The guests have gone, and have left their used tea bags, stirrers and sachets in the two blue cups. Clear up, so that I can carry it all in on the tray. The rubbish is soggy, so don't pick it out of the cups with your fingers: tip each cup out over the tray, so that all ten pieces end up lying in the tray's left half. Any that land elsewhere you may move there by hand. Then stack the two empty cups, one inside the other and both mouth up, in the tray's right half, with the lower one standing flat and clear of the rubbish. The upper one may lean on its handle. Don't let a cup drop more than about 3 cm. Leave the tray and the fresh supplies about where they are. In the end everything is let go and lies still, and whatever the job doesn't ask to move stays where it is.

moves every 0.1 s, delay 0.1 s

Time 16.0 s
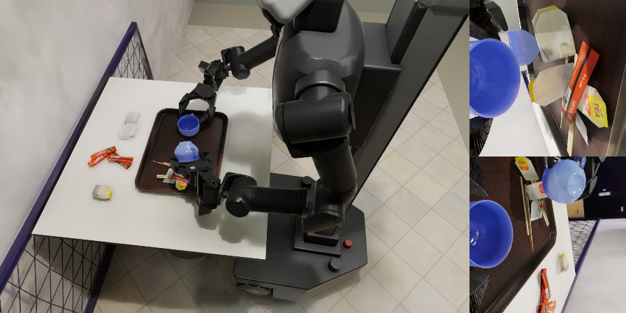C554 R454748469454534418413500549092e555681521 L456740425455534582411476461084e566696355

R511480518e517488513 L502502500492506514490
R513477519e519486515 L501501499485511528490e483497460
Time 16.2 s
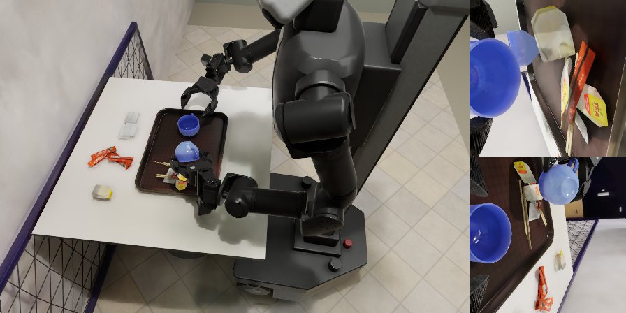C554 R456744472454534418413499549092e558678525 L456740426454534582412471463084e565696351

R512477521 L502503499484513529490e478496454
R513478521 L505504500483514529490
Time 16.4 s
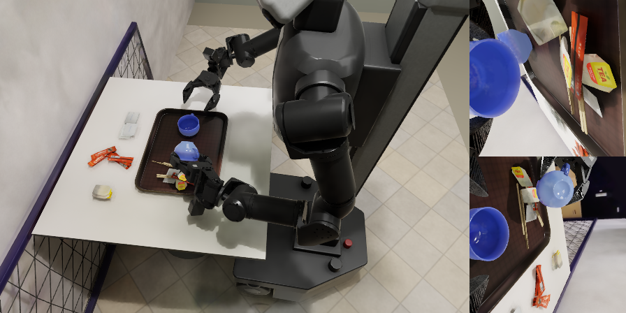C554 R458737478453534418413499549092e563674529 L455740425454534582420444478084e561695342

R515476521 L503503500483514531490
R514477521 L502502499484513529490
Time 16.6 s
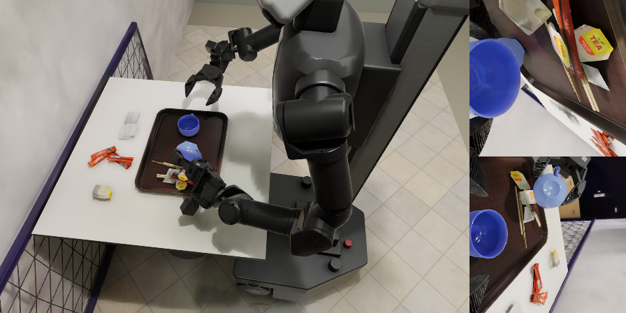C554 R460734481453534418413500549092e565671532 L456740426454534582430429490084e558694338

R513478520 L500501499484513529490
R514477521 L501499500484514531490
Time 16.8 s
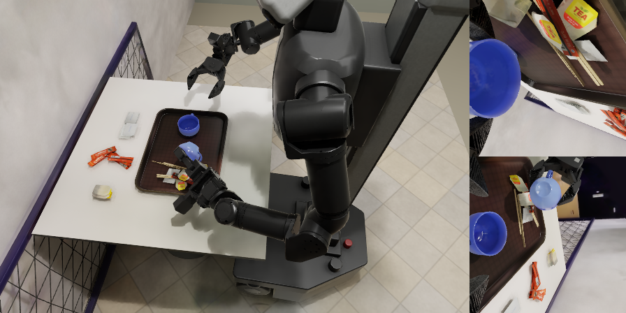C554 R463729485453534418413500549092e567666535 L456741425454534582447416505084e555693334

R513477520 L500499500485513529490
R508488511 L501499500482515535490
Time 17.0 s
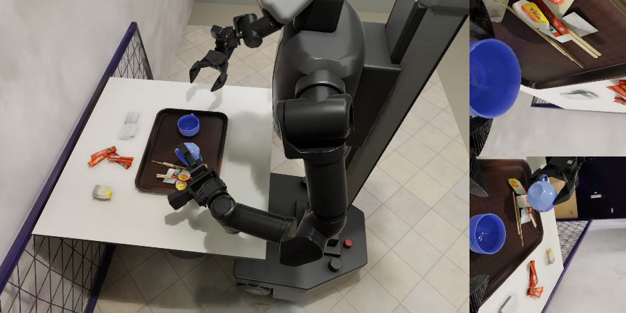C554 R465724489453534418413500550092e569661538 L456741425454534582468408520084e552692330

R503498503 L502499500478518542490
L501498500477519544490
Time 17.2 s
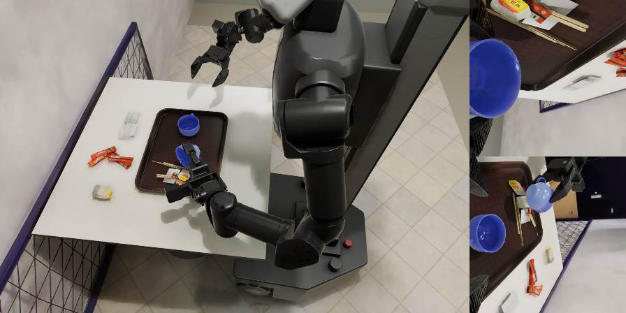C554 R466722491453534418413499549092e570658540 L456741425454534582498407537084e550691327

L502497501477519544490
L502495517484514531490
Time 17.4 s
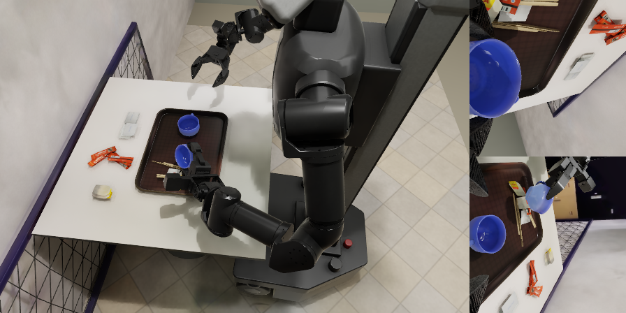C554 R466722491454534418413499549092e570658540 L455741425454534582533421552084e548689323

L503492532491509518490
L500489538494507514490e492510519
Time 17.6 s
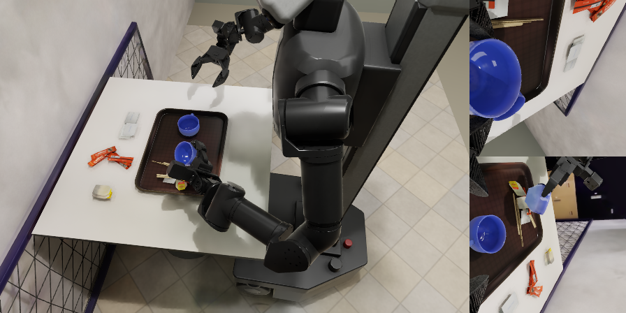C554 R466722491454534418413499549092e570658540 L456740430455535582554438556084e545689324

L498489537494506514490e492511521
L498492525496504510490
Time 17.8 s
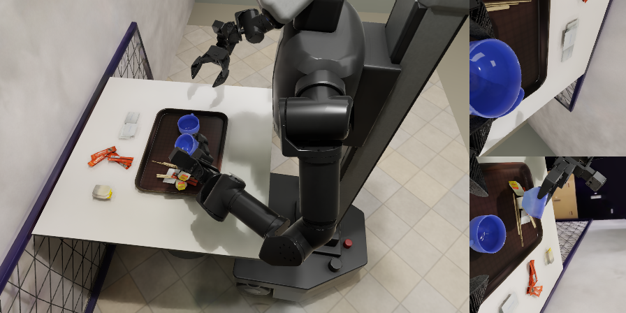C554 R466722491454534418413499549092e570658540 L455739436455535582561444557084e544691326

L499493526496505510490
L497495531493506513490
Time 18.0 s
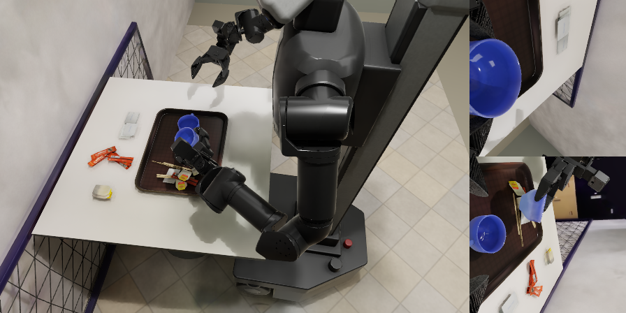C554 R466722491454534418413499549092e570658540 L455737441455534583566451556084e542692329

L499495526496504509490
L499497526496504510490
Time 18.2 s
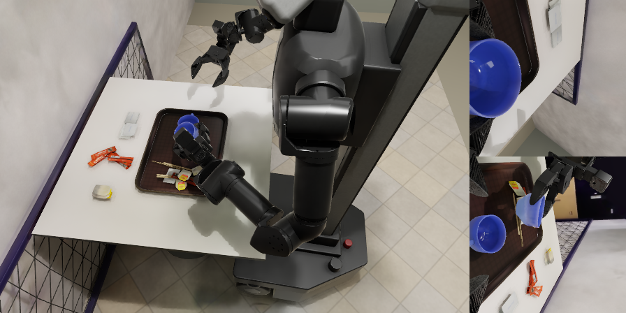C554 R466722491454534418413499549092e570658540 L454736448456534583573460555084e539694333

L498500530493505513490
L499497525496504509490
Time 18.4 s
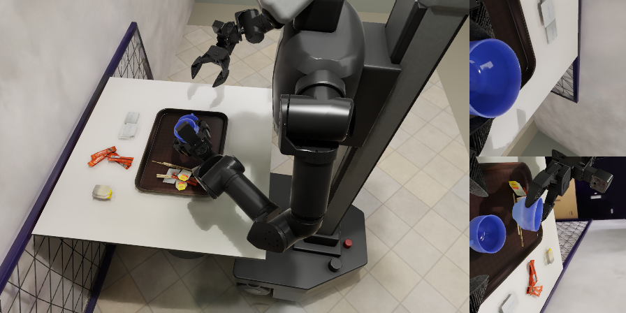C554 R466722491454534418413499549092e570658540 L453736454455534582578471555084e537694336

L499498523496504509490
L498502524494504510490
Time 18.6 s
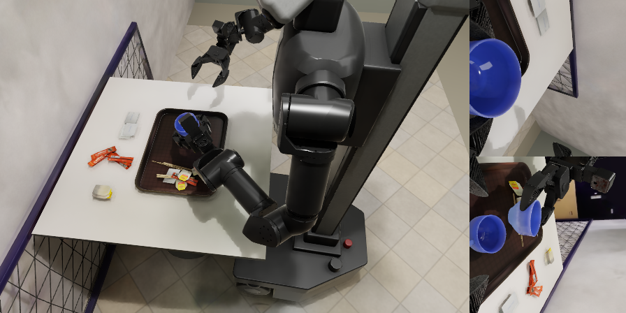C554 R466722491454534418413499549092e570658540 L453736457455534583580475554084e535695338

L499498526496505509490
L499499515498503506490
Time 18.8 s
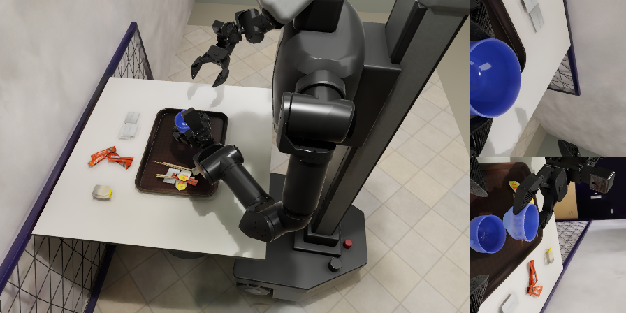C554 R466722491454534418413499549092e570658540 L453736462455534583583483552084e532695341

L499500511498502505490
L499501512497502505490
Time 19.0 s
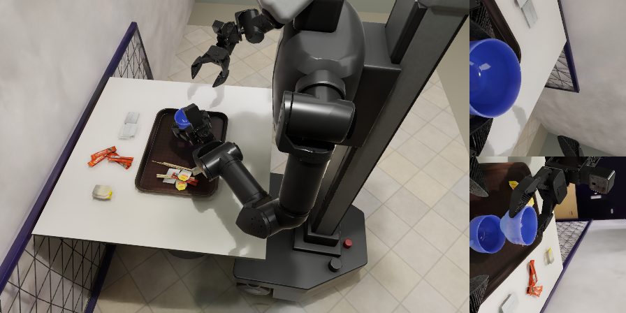C554 R466722491454534418413499549092e570658540 L452736465456534583585488551084e530696343

L499499512497502505490
L499500509498502504490
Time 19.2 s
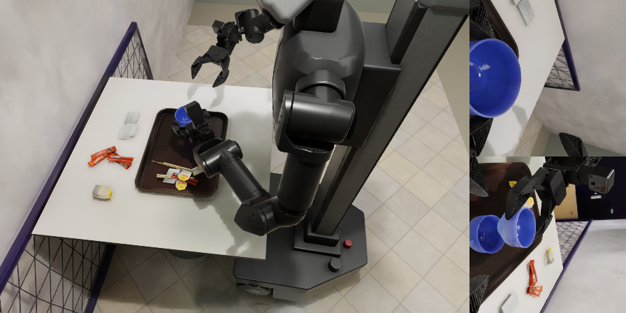C554 R466722491454534418413499549092e570658540 L452736467456534583586491550084e529696344

L499501508498501503490
L499501507498501503490
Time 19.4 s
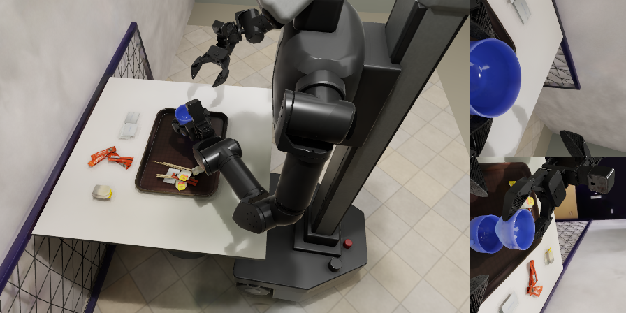C554 R466722491454534418413499549092e570658540 L452736469456534583587494549084e528696346

L499500507499501503490
L499501505499501503490
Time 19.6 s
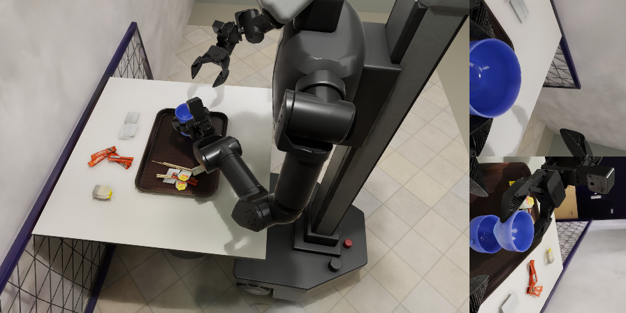C554 R466722491454534418413499549092e570658540 L452736471456534583587496548084e527696347

L499500506499501503490
L499500504
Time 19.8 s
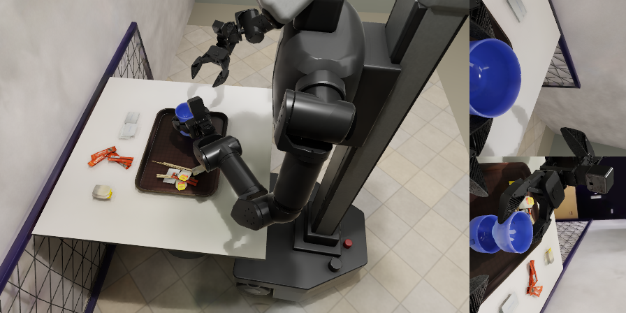C554 R466722491454534418413499549092e570658540 L452736472456534583588498548084e527696347

L499499502
Le495498498
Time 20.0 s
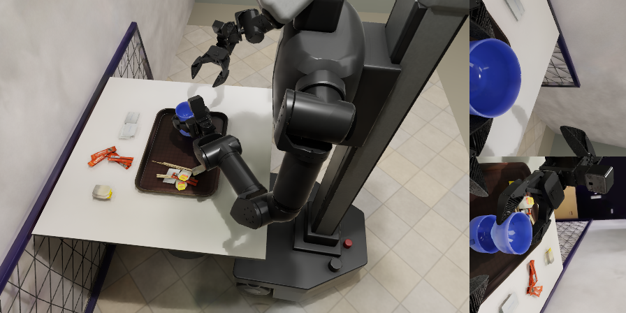C554 R466722491454534418413499549092e570658540 L452736472456534583588499548084e526696348

Le495498498
L499501499
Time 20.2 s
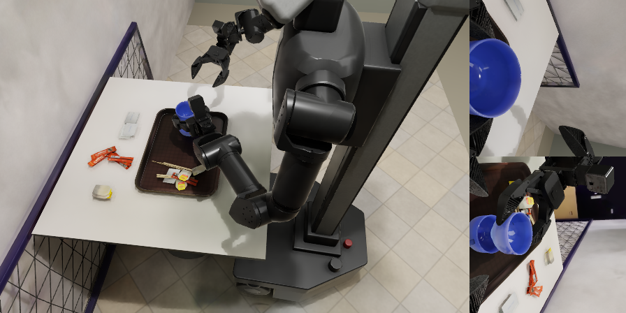C554 R466722491454534418413499549092e570658540 L452735473456534583588499548084e526696348

L499502498
hold
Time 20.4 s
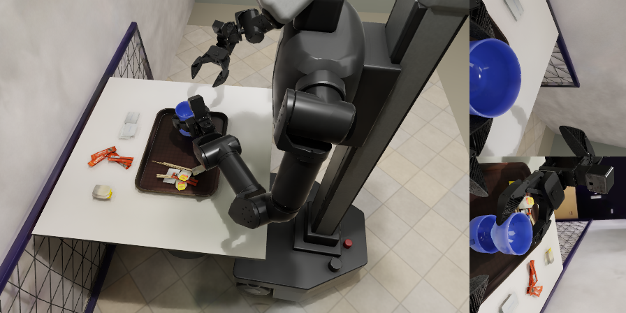C554 R466722491454534418413499549092e570658540 L452736473456534583588499548084e525695347

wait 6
L500506501
L500512501
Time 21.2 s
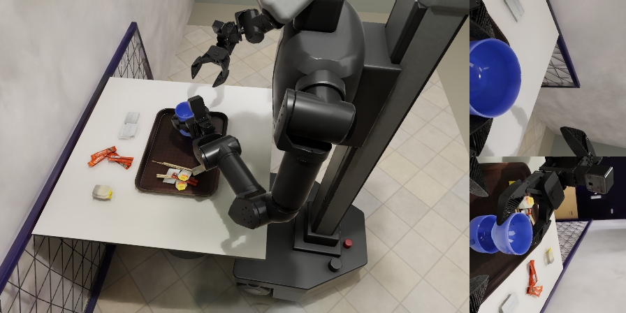C554 R466722491454534418413499549092e570658540 L451736472455533583588499548084e525695348

L501515501
L501514502
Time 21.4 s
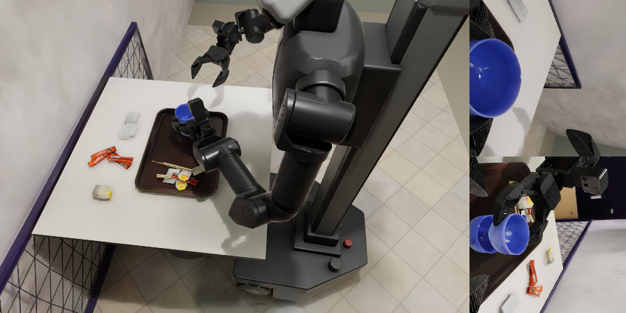C554 R466722491454534418413499549092e570658540 L451739472455534583588499548084e525696348

L501512501
L502510501
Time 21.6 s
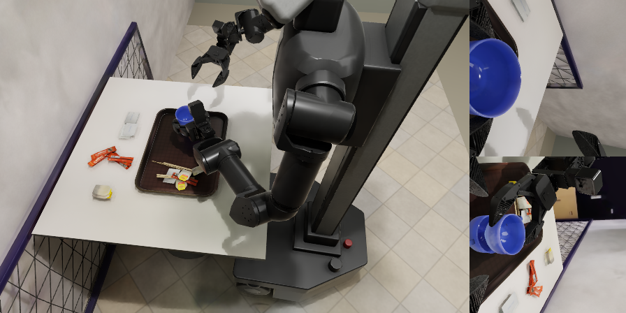C554 R466722491454534418413499549092e570658540 L451742472455534583588499548084e526696349

L502505502500501500514
L502502502500501500509e496499499
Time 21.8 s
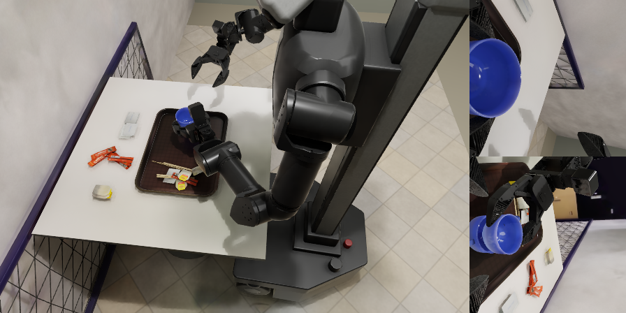C554 R466722491454534418413499549092e570658540 L451744472455534583588499548085e526696349

L501499502500500500507
hold
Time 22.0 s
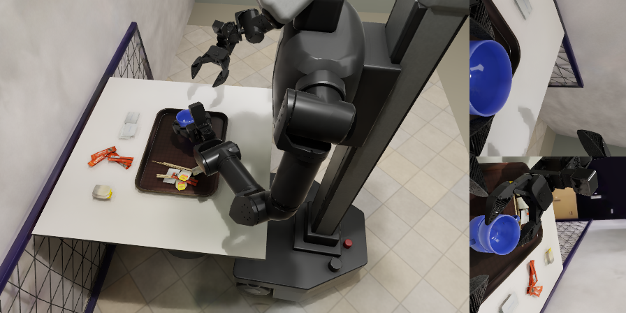C554 R466722491454534418413499549092e570658540 L451743473455533583588499548091e525696349

L501502499
L501503499
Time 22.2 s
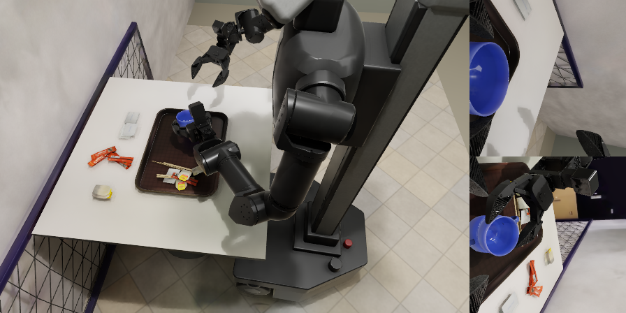C554 R466722491454534418413499549092e570658540 L451743473455533583588499548092e525696349

hold
hold
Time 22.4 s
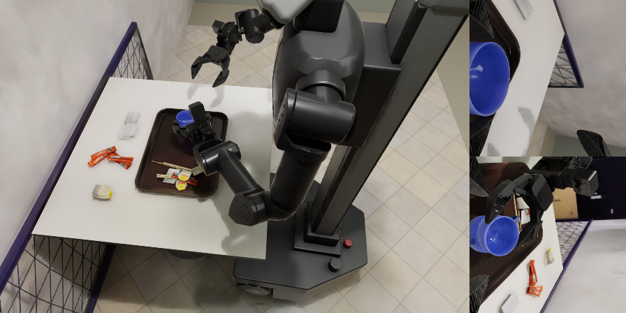C554 R466722491454534418413499549092e570658540 L451743473455534583588499548092e525695349

L504493493
L508485486
L512470476
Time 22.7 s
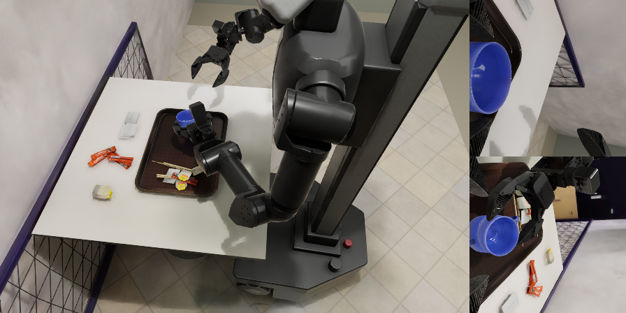C554 R466722491454534418413499549092e570658540 L453741470456534583588499547092e526695345

L515461469
L516456466
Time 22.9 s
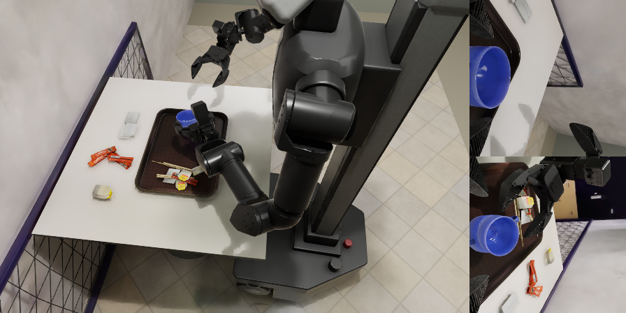C554 R466722491454534418413499549092e570658540 L456735466456535583588499547092e527694340

L517455465
L510473479
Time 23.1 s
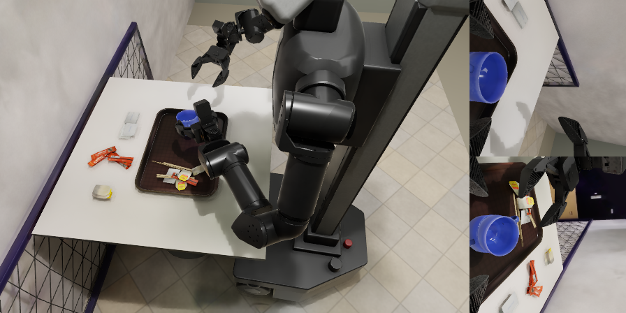C554 R466722491454534418413499549092e570658540 L459727459456534583588499547092e529692331

L502490493
L500500499
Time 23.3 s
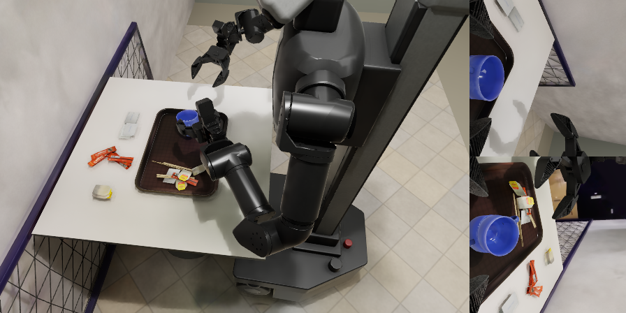C554 R466722491454534418413499549092e570658540 L461722455456534583588499547092e530690327

hold
hold
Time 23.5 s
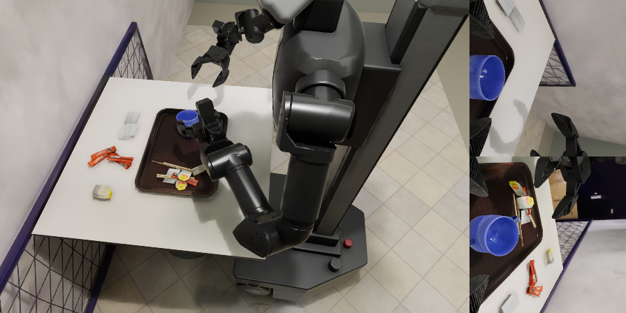C554 R466722491454534418413499549092e570658540 L461722455456534583588499547092e530690327

hold
hold
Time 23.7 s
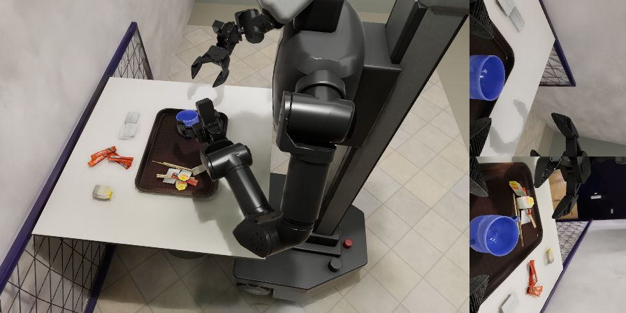C554 R466722491454534418413499549092e570658540 L461722455456534583588499547092e530690327

hold
hold
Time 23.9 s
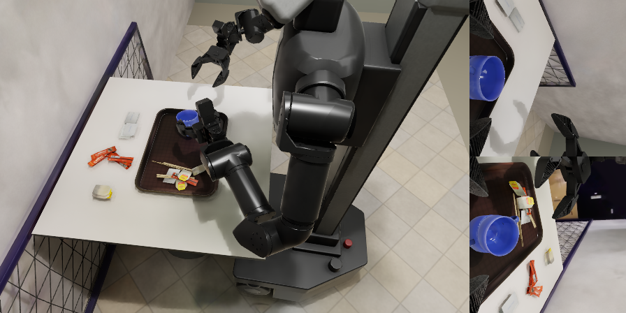C554 R466722491454534418413499549092e570658540 L461722455456534583588499547092e530690327

hold
hold
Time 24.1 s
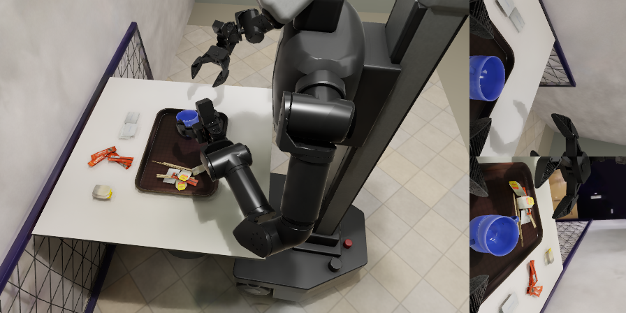C554 R466722491454534418413499549092e570658540 L461722455456534583588499547092e530690327

hold
hold
